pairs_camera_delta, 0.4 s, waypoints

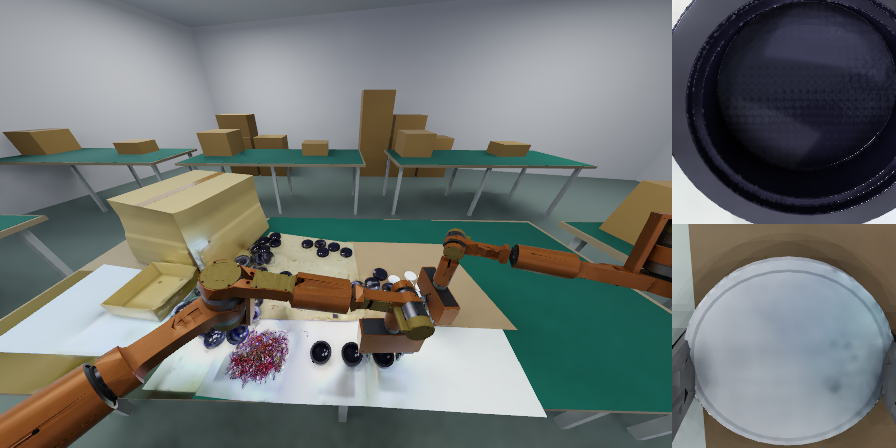R 313 311 647, 1 85 53, -1 -53 85, 44. L 134 376 536, -1 85 53, 100 0 2, 76. Base. Camera 635, 0 -84 -54

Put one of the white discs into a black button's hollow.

R: position x=-3 y=-35 z=-18 rotation rx=+0.6 ry=-0.2 rz=+0.5 grip=-5 | L: position x=+5 y=-38 z=-18 rotation rx=+0.7 ry=+0.5 rz=-0.8 grip=-1
